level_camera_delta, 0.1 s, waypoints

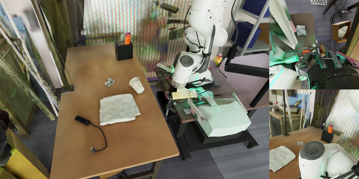R 248 782 737, -2 99 16, -99 0 -14, 36. Camera 764, 0 69 73, 100 0 0

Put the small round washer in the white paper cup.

R520525509500493500499
